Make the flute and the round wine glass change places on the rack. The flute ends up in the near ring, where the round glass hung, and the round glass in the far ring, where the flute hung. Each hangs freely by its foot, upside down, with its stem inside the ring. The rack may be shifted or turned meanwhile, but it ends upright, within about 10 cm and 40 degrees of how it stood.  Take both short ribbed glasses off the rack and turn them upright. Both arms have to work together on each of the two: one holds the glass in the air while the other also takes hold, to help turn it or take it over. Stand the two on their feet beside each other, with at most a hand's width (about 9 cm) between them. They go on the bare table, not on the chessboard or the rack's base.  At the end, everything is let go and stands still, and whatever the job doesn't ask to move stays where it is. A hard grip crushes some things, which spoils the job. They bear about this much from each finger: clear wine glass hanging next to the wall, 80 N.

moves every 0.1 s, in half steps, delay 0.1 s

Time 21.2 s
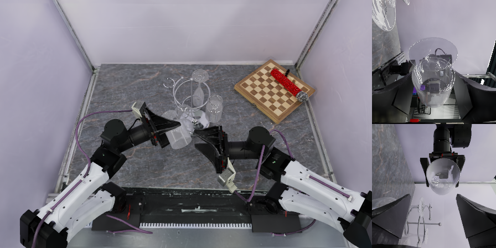C561 R498669329400507500493401507089 L490662338590500544500400501068

R425446496510496514500
R432454489510496512500 L505500494
R454470499505500509500 L505500496
R468476506504504505500 L504498499
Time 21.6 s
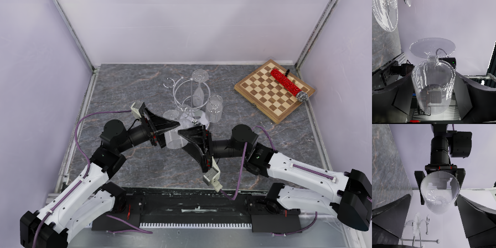C561 R487665327400504496496400503089 L489662338590501544500400501067

R483478507502504506500 L502496499
R490474507502504506500 L500494500
R496474507502504506500 L500492500
R496472507502502506500 L500492500
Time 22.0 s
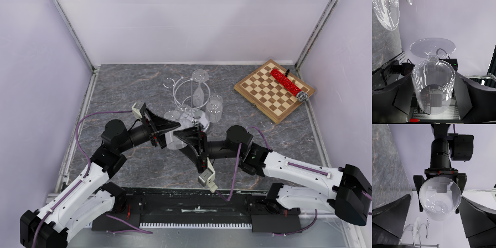C561 R486666327400504497496400503089 L490663338590501544501400502067

R496472507502502506500 L500492500
R496474507502502506500 L500492500
R498476507502502506466 L500492500
R499482504502502506466 L501492502
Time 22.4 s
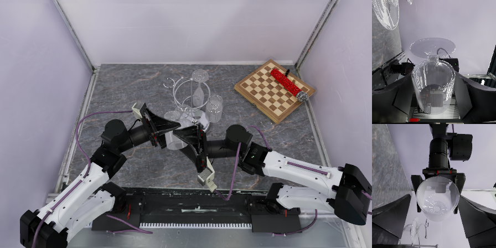C561 R485664327400503497497400503080 L490663338590501544501400502067

R501486502501502504476 L501492502
R501494502501502502489 L499492502
R501494502501502502489 L499492502
R501494502501500502489 L501492502
R501494502 L501492502
R501494502 L500492500
R500494500 L500492500
R500496500 L500492500
R500496500 L500492500
R500496500 L500494500
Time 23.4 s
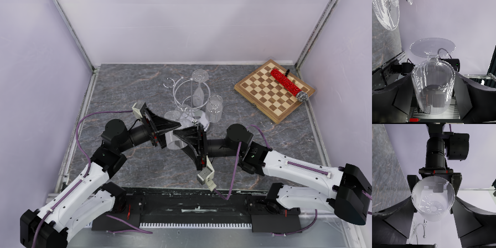C561 R485663328400502498498400503067 L490663338590501544501400502067

R499496498 L499494498
R499496496 L499494498
R499498498 L498494499
L499496498
L499496498
L499496498
L499496498
L499496498
L499496498
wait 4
L499498498500500500523
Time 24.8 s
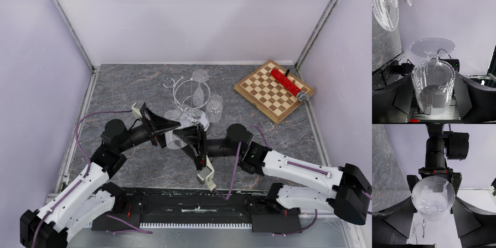C561 R485663328400502498498400503067 L490663339590501544501400502067

L499498498500500500523
L500502500500500500519
R502506499 L501524504491500505500
R502510501 L502532508490500507500
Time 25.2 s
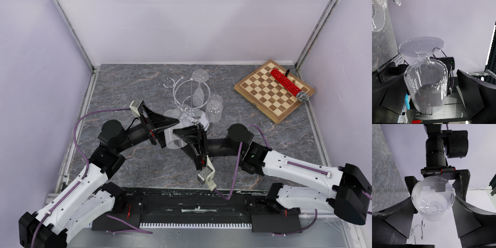C561 R485661328400500497500400502067 L489658338590496544497400496089

R501512502 L502532508490500507500
R501512502 L502532508490500507500
R500508500 L502528506490500507500
R502506501 L501524504491498505500
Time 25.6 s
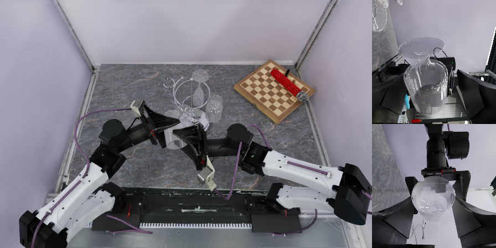C561 R485662328400501497499400503067 L490659338590497543498400498089

R501502502 L489522497493498504500
L474518491495498504500
R511498501 L447516477
R521496502 L422514463
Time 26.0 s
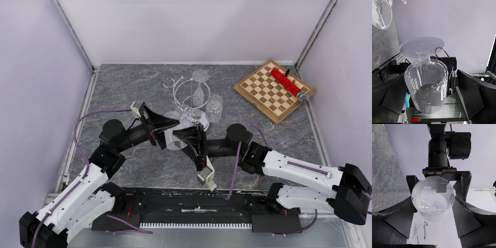C561 R485663327400502496497400504067 L487660337590499544499400500089

R540504502496504501490 L427514460
R559516501487506500490 L446516460495506504500
R552542492462510499490 L479530471487512506500
R535562485439510498490 L496540487481512506500
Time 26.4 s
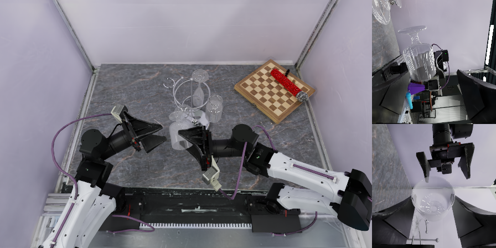C561 R491665328400503500497400508067 L476657332588494546497400493089

R520580483420512499490 L500536494483508505500
R515590489410518498490 L501530498487504504500
R515582489407520503490 L501528502487502504500
R519564492409524509490 L500526506489500504500
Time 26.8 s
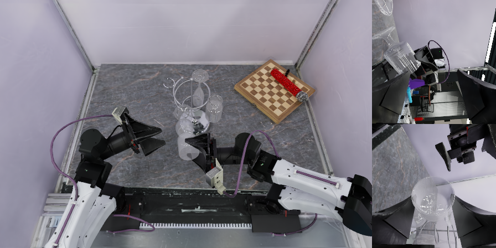C561 R495682325401512503491412548067 L476658330590497543498400496089

R520548498412526514490 L500522506490500503500
R521544500414528518490 L500518506492498502500
R520542504412528521490 L499508502
R521542506413530522490
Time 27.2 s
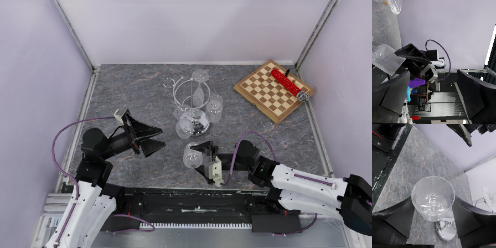C561 R499695323402516511500441581067 L476661331590500543500400501089

R521538514413530522490
R521536521413532524490 L498496501
R518540526422530524490 L500496500
R515542521432524523490 L500496500
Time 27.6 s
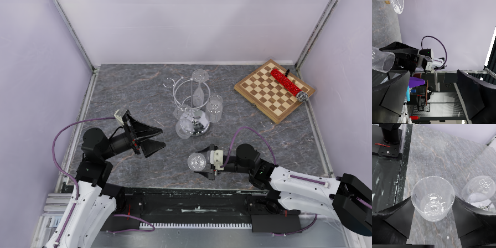C561 R503706325404519519515480597067 L476662331590501543500400502089

R507542515456516522490 L500496500
R500538508477510522490 L500496500
R492514502496502522490
R494500502502500520490
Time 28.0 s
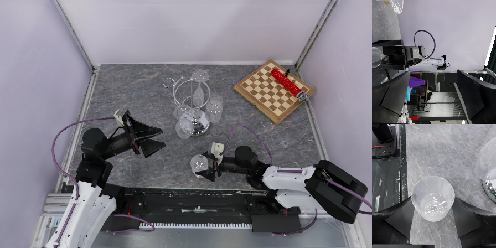C561 R503716327405518523524500597067 L476662331590500543500400501089

R501502498502500512490
R505504496500500508490
R507504496
R507504496
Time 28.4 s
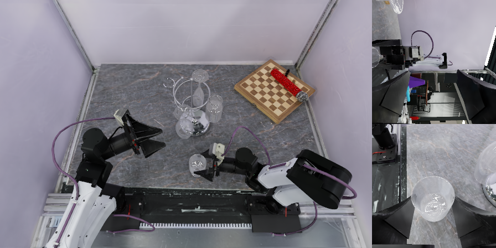C561 R502715327404514523523499597067 L476662331590500543500400501089

R509504495
R509506495
R509506495
R507504496
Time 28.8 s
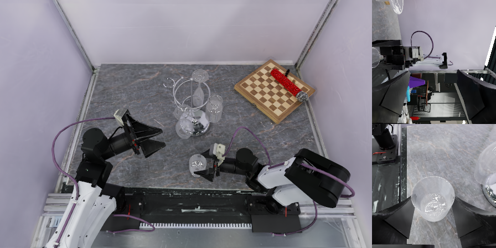C561 R503715327404513523523499597067 L476662331590500543500400501089

R503504497
R501506498
R501506498
R501504498
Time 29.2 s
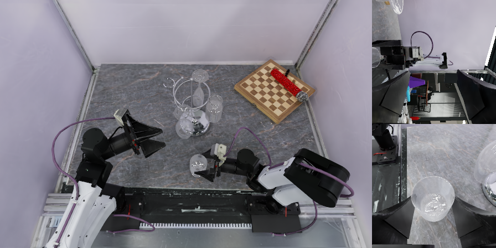C561 R503715327404512524524500597067 L476662331590500543500400501089

R501504498
R501506498
R501504498
R501504498
R501504498
R501504498
R501504498498500499522 L501502498512502505500
R502504499498500499522 L505506494522504510500
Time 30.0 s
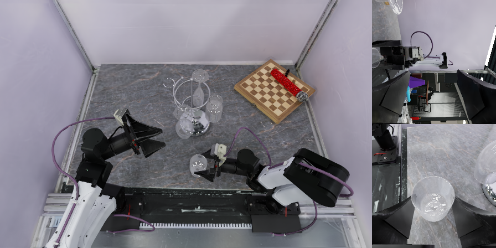C561 R503716327404512523524500597069 L476661331590500543500400500089

R502504499499500498519 L510516491548508521500
R499496502 L515524489572512530500
R505486503 L519530488593514538500
R511480503 L519536492603516544500
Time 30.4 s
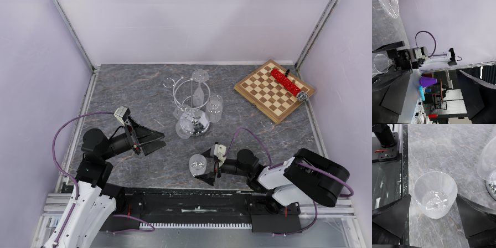C561 R504717326404515523523502597088 L478663329592498539510405472089

R532468496 L518538499612514543500
R550466491 L516536504613514543500
R564468483 L516530505619514541500
R568478477493498492500 L515526508621514538500
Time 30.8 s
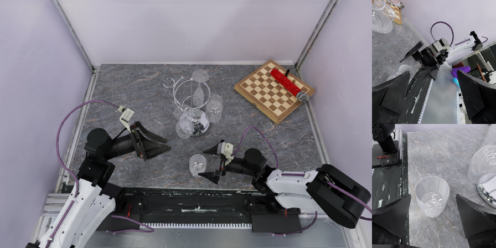C561 R510706327404505526526497597088 L480667328595499530522435427089

R567492492487502485500 L516520510622514536500
R564498512482508482500 L515516514623514533500
R557484558481524487500 L515508516624514529500
R554462594486534494500 L517502516623514527500
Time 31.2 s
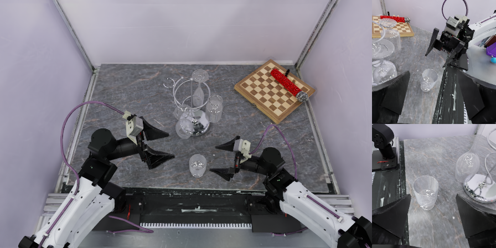C561 R521700330406507534534498594088 L483670328598499522522490403089

R551454620494542502500 L519496513625514525500
R550452635500548506500 L519492509624516523500
R548460636505548511500 L521486506625514518500
R549452640515552514500 L522480504624514516500
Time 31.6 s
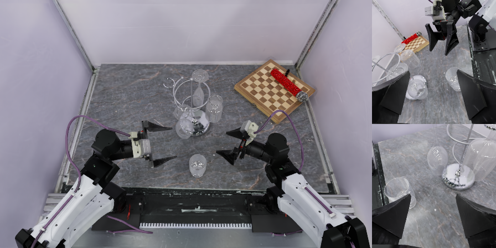C561 R530699347416512553554506584088 L486669329599499513512548413089

R541446621521546514500 L525474499625516512500
R535444600525538513500 L524474497624514510500
R520438567526524511500 L524470490621514507500
R512438546526516509500 L524470484619514506500
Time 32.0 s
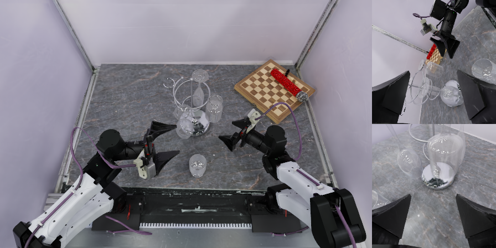C561 R535700360427510567568508573088 L489665328600499504503589455089

R507444531521510506500 L520476483595512504500
R504452526518508505500 L515482489574508502500
R503460524516506504500 L509490495544504501500
R505462522513506502500 L505494496525502501500
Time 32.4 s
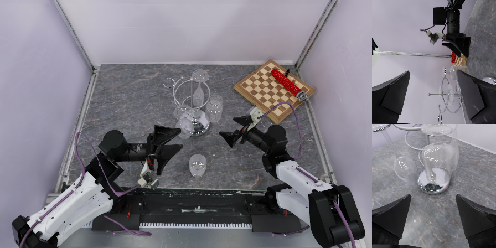C561 R535697362428506569569506572088 L491662326600499499501600496089

R503468518511506503500 L504498499511502501500
R504480511507504502500 L504502499
R502494506 L504504499
L504506499
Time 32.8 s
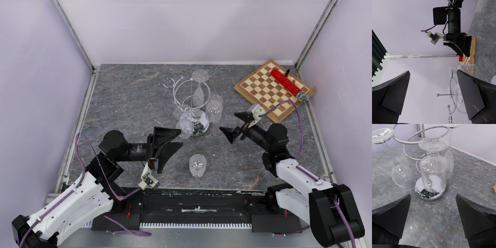C561 R535693364429501571571503570088 L491661326600499499501600503089

L504506499
L502504499
hold
hold
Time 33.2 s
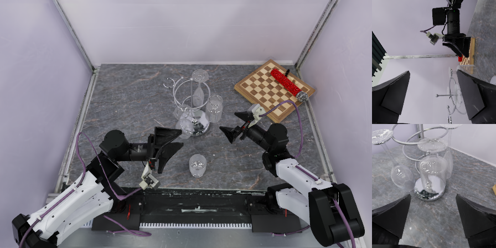C561 R536693364430501571571503570088 L492661326600499498501600502089

hold
R492502507
R486502515499498498500
R466498533501496498500
R450494549506494498500
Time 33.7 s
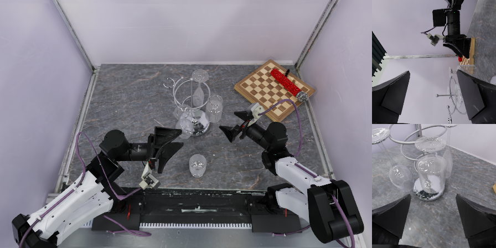C561 R535694367430503572572504570088 L492661326600499498501600502089

R437488553508490498500
R439486552510490497500
R448482543512492498500
R454482535512494498500
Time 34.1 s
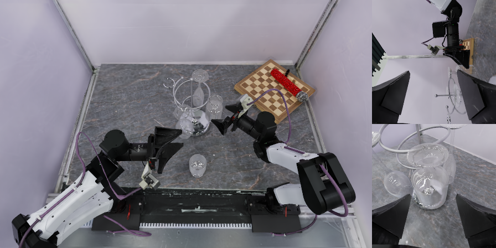C561 R526694376427504568568504573088 L492661326600500498500600501089

R465488521510494499500
R472490513508496498500
R482490503508496498500
R487492498508496498500
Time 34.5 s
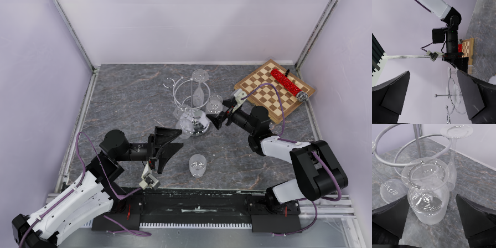C561 R523693380426502568568503574088 L492661326600500498500600501089

R488496495506496498500
R490498495505496496500
R490500495505496496467
R490500495505496496467
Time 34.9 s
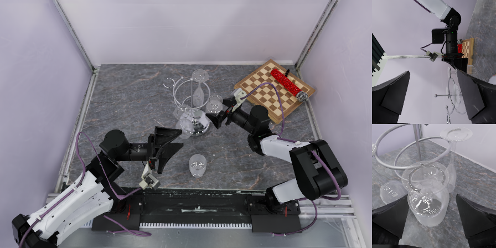C561 R522693380426502567567503574079 L492661326600500498500600501089

R490500495503498497476
R494500495504498499488
R494500495502498499488
R497500497502498499488
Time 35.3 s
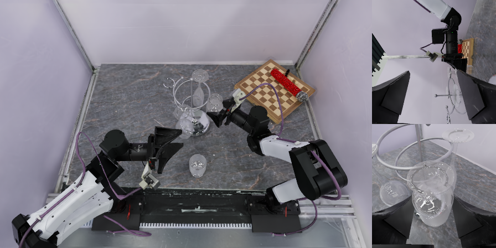C561 R522693380426501567567501574068 L492661326600500498500600501089

hold
hold
R499498498
R500494500
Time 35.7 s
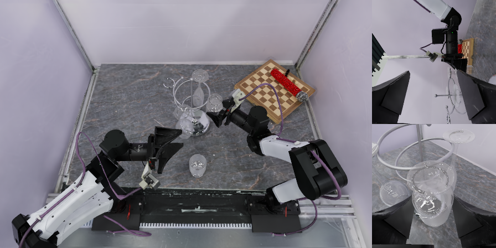C561 R521693380426501567567500574068 L492661326600500498500600501089

R502486499
R504478501
R506480500
R508482500
R510482499
R508482498
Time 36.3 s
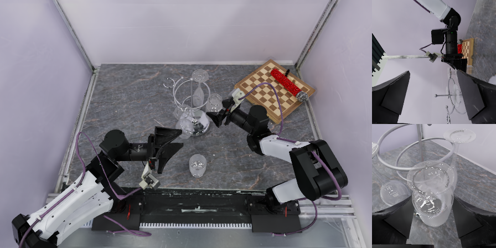C561 R521693380425502567567500575068 L492661326600500498500600501089

R506482498
R506482498
R508482498
R508482498
R506482500
R507482504
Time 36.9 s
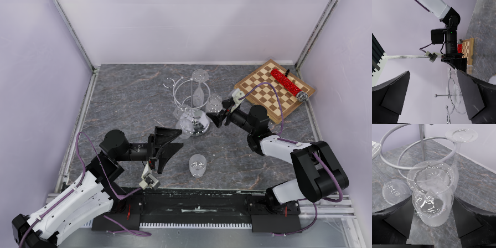C561 R521692379425503566566501575068 L492661326600500498500600501089

R506486506
R504488505
R501488504
R499490502
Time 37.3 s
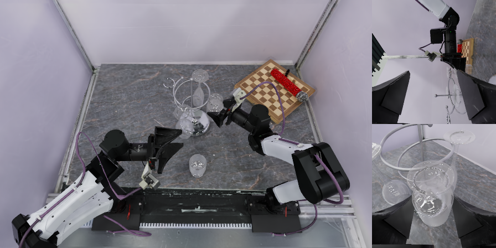C561 R522692379425503566566501575068 L492661326600500498500600501089

R499492502
R501494502
hold
hold
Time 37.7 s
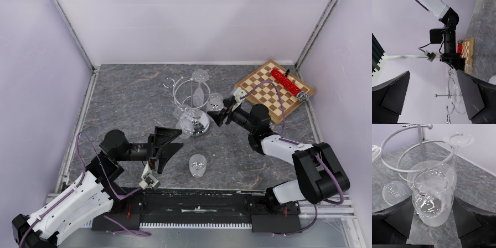C561 R522691379425502566566500575068 L492661326600500498500600501089

R506498498
R511498496
R526498490
R536502483
R549510475
R557524466493498496490
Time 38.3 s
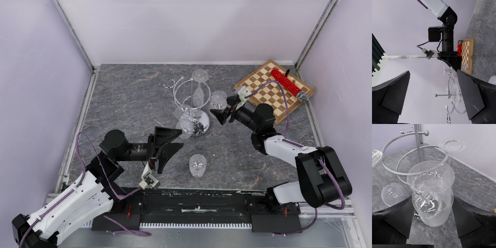C561 R526687379425498566566498575068 L492661326600500498500600501089

R567526461487498500490
R570526449484494501490
R535516431465486517490
R500508418447480531490
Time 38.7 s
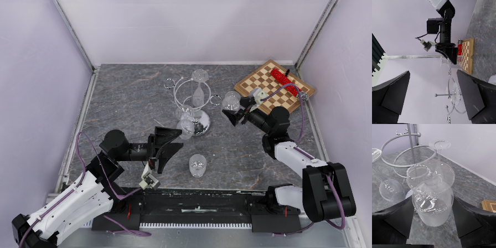C561 R540683375428496569569498572068 L492661326600500498500600501089

R462502409427474543490
R449504407415474549490
R441504411405474552490
R436496415401476553490
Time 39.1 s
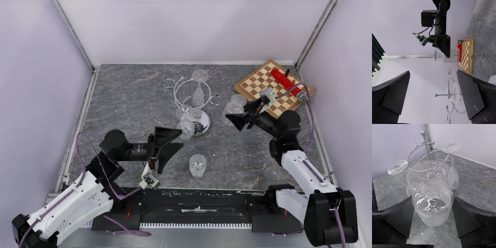C561 R535676363422496562558530576068 L492661326600500498500600501089

R434486422401476553490
R435480426401480551490
R437482431400482549490
R437484438398484548490
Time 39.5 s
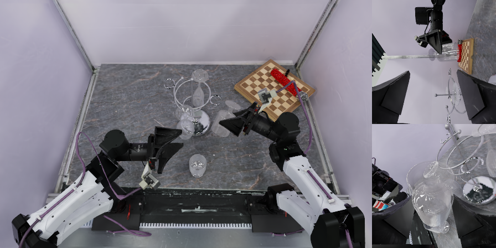C561 R525669350415496552536568564068 L492661326600500498500600501089

R438484448399486546490
R438484454398488542490
R439484464401488539490
R440482468402490536490
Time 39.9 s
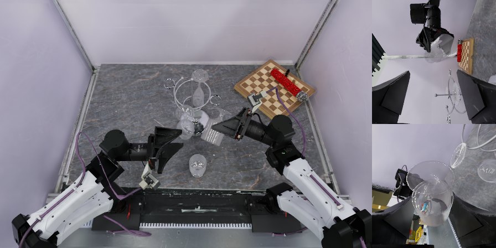C561 R515664340410497543513594532068 L492661326600500498500600501089

R452490481419494529490
R463500495433498520490
R478512509453502510490
R486516515470504503490
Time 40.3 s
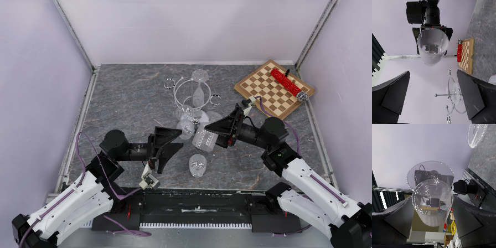C561 R510661335408497539499600504068 L492661326600500498500600501089

R490516514481504500490
R491516511487504498490
R490516509489502497490
R490516507489502497490
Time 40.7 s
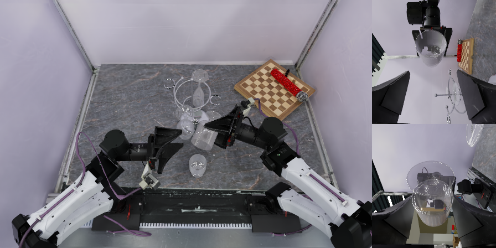C561 R509660336409498541497600499068 L492661326600500498500600501089

R492516507491500497490
R495512506493502498490
R499506502
hold
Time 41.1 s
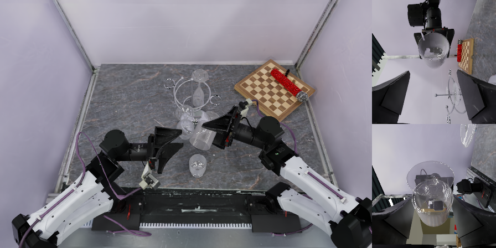C561 R508663337409501541499600495068 L492661326600500498500600501089

hold
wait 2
L507500502498502501500
L514500506496502501500
L536498510492504502500
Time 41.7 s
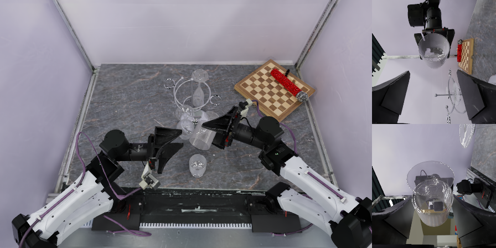C561 R508663337409501542499600494068 L492661326600500498500600500089

L554494513490506503500
L570494510490504503500
L574492511494498500500
L567492509497494497500
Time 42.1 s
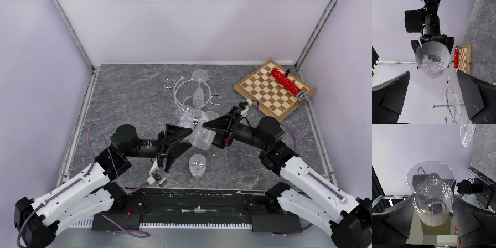C561 R508662337409501542498600495068 L503663326600504491496600495089

L557490510501492496500
L540484513502490493500
L529488514502490493500
L514490512500490494500
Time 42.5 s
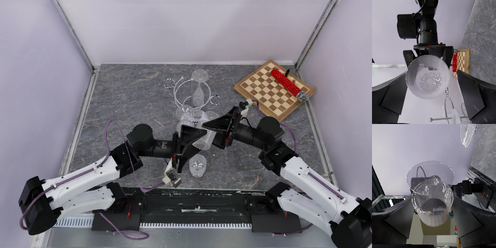C561 R508662337409501542498600495068 L511664326600504491496600495089

L507490510501492496500
L503492510499494496500
L502494508
L502494506
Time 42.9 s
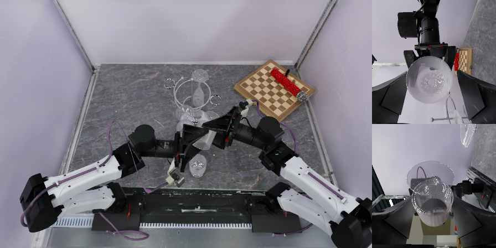C561 R508662337409501542498600495068 L511663327600503493497600496089

L502496506
L502498506498496499466
L501498504498498501466
L501498502500498500476
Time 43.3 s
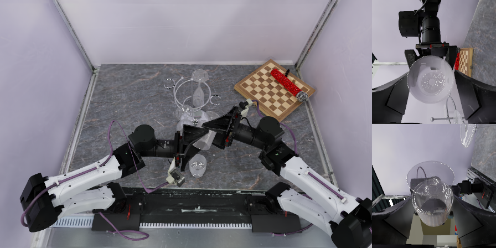C561 R508663337409501542499600495068 L512662327600501494498600496067

L501504502499500502490
L501504502499500502489
L500504500499500502489
L500504500
L500504500
L500504500
